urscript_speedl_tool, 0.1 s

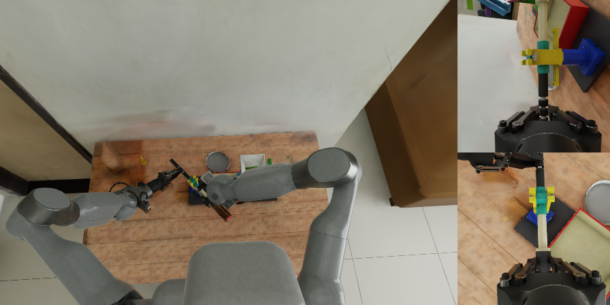R -73 1161 360, -19 96 18, 72 1 70, 25. L -206 1163 488, 65 38 65, -27 92 -27, 16. Camera 1272, 0 90 44, 100 0 0

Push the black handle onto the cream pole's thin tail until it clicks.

speedl(in_tool([-0.007, -0.002, 0.001, 0.00, 0.00, 0.00]), a=5) # right
rq_move(255) # right
speedl(in_tool([-0.011, -0.001, -0.004, 0.02, -0.10, 0.03]), a=5) # left
rq_move(181) # left
